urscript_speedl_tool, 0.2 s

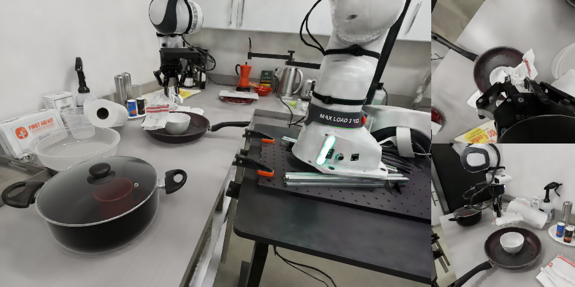R -164 221 857, 2 100 0, -86 2 -51, 36. Camera 432, 3 46 89, 100 -7 0

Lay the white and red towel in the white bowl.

speedl(in_tool([-0.040, -0.142, 0.064, -0.01, 0.01, -0.02]), a=5)
rq_move(253)
